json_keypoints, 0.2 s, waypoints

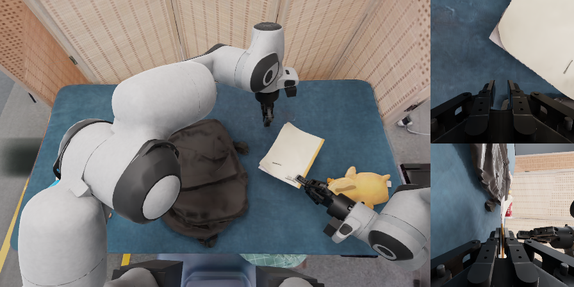R 354 -263 116, 64 72 -25, 17 18 97, 5. L 565 -156 134, -26 -14 -96, -96 -8 27, 19. Camera 149 -22 856, 40 5 -91, 5 -100 -4
{"right": {"points": [276.8, -349.5, 145.8, 351.8, -264.8, 103.8, 356.0, -260.3, 127.7]}, "left": {"points": [595.4, -139.6, 248.9, 545.9, -157.9, 139.4, 583.1, -154.9, 128.9]}}

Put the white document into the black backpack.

{"right": {"points": [300.0, -339.0, 168.7, 363.2, -241.1, 138.5, 365.2, -238.3, 158.2]}, "left": {"points": [596.3, -78.0, 267.0, 527.6, -110.2, 170.9, 571.1, -103.9, 150.0]}}
